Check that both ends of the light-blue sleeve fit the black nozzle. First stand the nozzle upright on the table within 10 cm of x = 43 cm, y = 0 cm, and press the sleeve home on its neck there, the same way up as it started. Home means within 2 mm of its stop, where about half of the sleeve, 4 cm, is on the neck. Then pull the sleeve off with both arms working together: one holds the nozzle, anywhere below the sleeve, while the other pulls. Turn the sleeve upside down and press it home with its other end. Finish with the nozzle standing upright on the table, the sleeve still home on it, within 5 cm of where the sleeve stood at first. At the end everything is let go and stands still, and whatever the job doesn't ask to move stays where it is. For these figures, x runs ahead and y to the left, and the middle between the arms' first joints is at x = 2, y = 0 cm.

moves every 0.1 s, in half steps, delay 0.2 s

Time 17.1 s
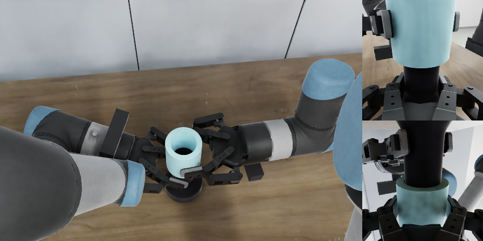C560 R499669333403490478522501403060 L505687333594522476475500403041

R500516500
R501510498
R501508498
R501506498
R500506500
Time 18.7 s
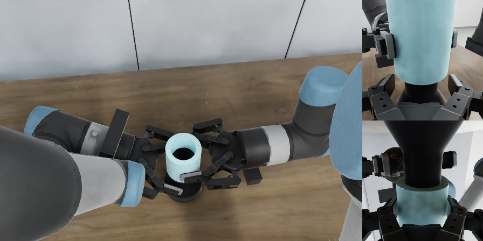C560 R498673333403490478522501403060 L504688333594522476475500403078

R509466554502502501490 L437472519504488506500
R517476592502504501490 L423466521503486508500
R521486609502506501490 L425464522501486507500
R522494625500506500490 L439470520502488505500
R522498625500508500490 L456476516503492503500
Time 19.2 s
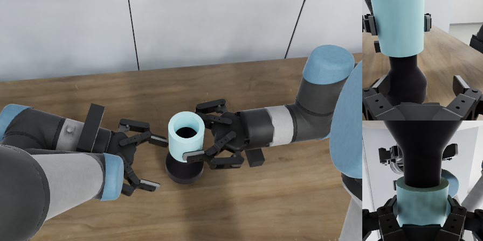C560 R500667344403490479521502402060 L492684336595527484483499401085

R522500625500508500490 L479486508
R523502623500508500490 L491490505
R521510607 L499492502
R519516593500504500490 L499492502
R512526558 L499492502
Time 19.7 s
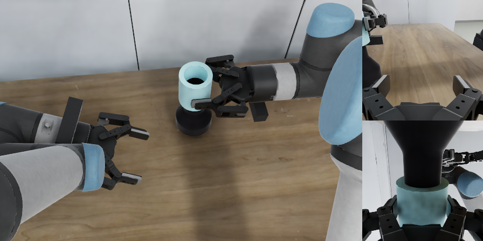C560 R505667371402490484516502401060 L485681338595529488488499401085

R508528532 L499494502
R505526509 L499496502
R505518504
R504508502
hold
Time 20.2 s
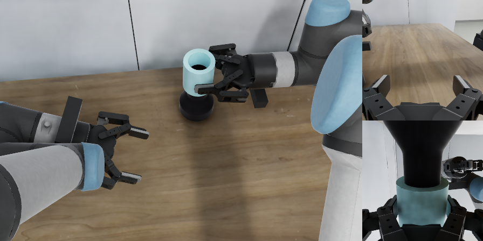C560 R506672381402490485515502401060 L485681338595529488488500401085

hold
hold
R502500501500502500525
R502500501500502500525
R502500501500500500525
R504498502500500500519
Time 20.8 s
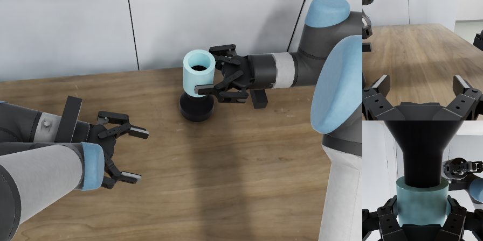C560 R506673381402490486514502401063 L485680338595529488488500401085

R514494502500500500506
R524492504
R547482507
R561472509
R574464510
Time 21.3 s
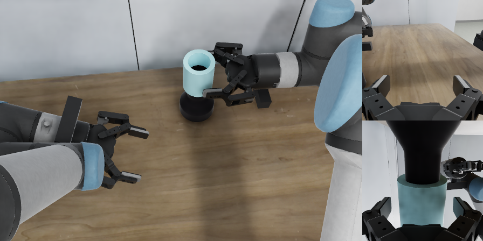C560 R509673382402490486514502401085 L485680338595529488488500401085

R574464510
R559470510
R544476508
R520484504
R510488502
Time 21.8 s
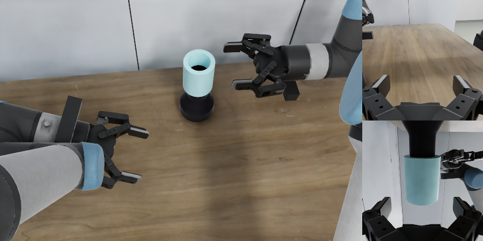C560 R523667384402489486514501401085 L485680338595529488488500401085

R502490501
R502492501
R502492501
R502494501
R500496500
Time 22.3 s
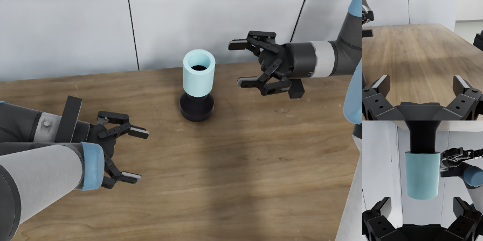C560 R525666384402490486514502401085 L485680338595529488488500401085

hold
hold
hold
hold
hold
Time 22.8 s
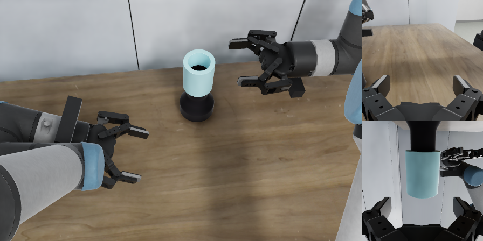C560 R525666384402490486514502401085 L485680338595529488488500401085

hold
hold
hold
hold
hold
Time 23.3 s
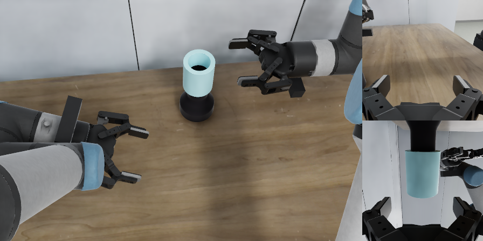C560 R525666384402490486514502401085 L485680338595529488488500401085

hold
hold
hold
hold
hold
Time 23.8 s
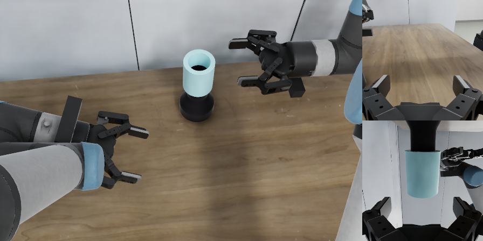C560 R525666384402490486514502401085 L485680338595529488488500401085

done
